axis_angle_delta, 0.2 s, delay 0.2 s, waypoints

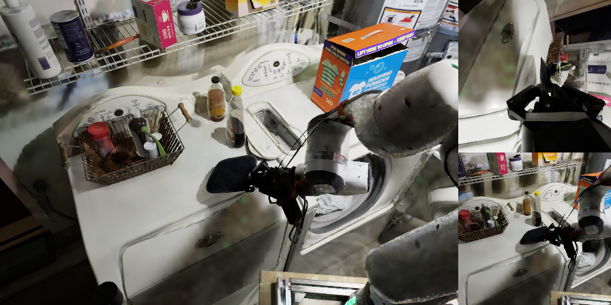R 305 352 105, 28 84 -47, 22 41 88, 7. Camera -273 352 850, 68 6 -73, 8 -100 -1

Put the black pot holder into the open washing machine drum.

position: 1.8 -9.9 11.0; rotation: -0.21 0.11 -0.97 32.0; gripper: 0.0
